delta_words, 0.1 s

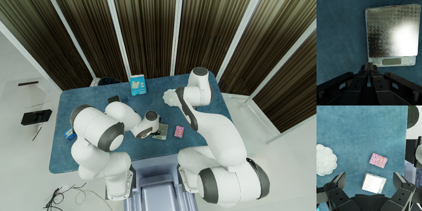R 187 923 520, 0 100 -1, 10 -1 -99, 85. L -60 1180 430, -3 100 3, 96 3 -26, 1. Camera 1233, -1 87 50, 100 1 0

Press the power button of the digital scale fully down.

L right 7 down 11 near 2 tipnear 2 ccw 2 tipright 1 close 1
